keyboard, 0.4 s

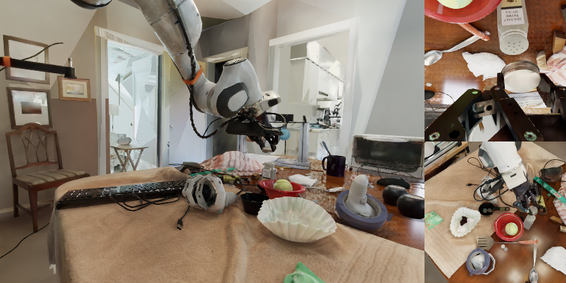R 212 86 773, 45 76 47, -71 -1 70, 43. Camera 244, 0 9 100, 100 -2 0

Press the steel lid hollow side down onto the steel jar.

> s1 x40
